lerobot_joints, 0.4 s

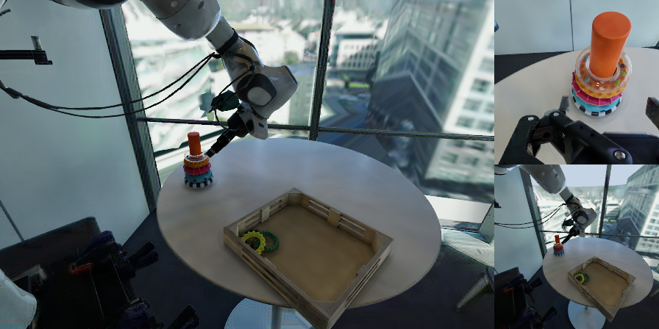R joints 1 43 7 -89 35 104 44, 576 213 144, -42 57 -70, 81 59 0, 87. Camera 195 -445 486, 55 69 -47, 78 -63 0
{"j1.pos": 0.7, "j2.pos": 42.6, "j3.pos": 6.7, "j4.pos": -88.9, "j5.pos": 34.7, "j6.pos": 103.6, "j7.pos": 44.5, "grip.pos": 100}

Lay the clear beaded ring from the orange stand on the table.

{"j1.pos": 0.3, "j2.pos": 42.5, "j3.pos": 7.2, "j4.pos": -89.1, "j5.pos": 35.7, "j6.pos": 104.1, "j7.pos": 45.7, "grip.pos": 100}
